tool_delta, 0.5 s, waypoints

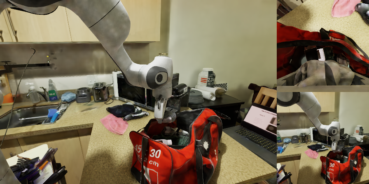R 104 315 522, -1 100 -7, 30 7 95, 63. Camera 515, -1 33 94, 100 3 0

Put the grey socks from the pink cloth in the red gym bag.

R431515599501500501498
